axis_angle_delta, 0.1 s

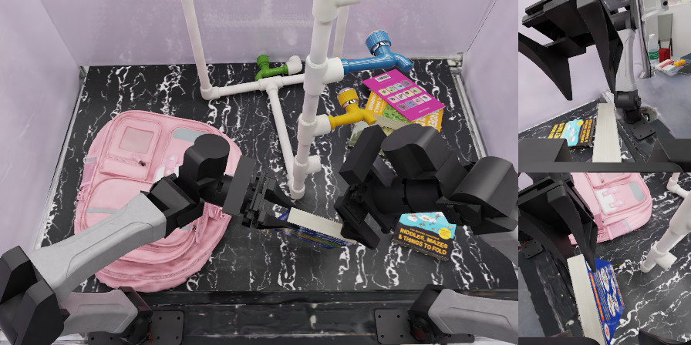R 126 -132 288, 31 59 -75, 86 -51 -5, 74. L 145 -31 244, -28 -95 -17, -91 32 -27, 24. Camera -175 17 953, 51 2 -86, 0 -100 -3

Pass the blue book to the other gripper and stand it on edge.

right position: -3.8 1.9 -1.4; rotation: -0.19 -0.16 0.97 12.6
left position: -2.1 4.3 -1.3; rotation: 0.18 0.98 0.02 17.3; gripper: 0.0
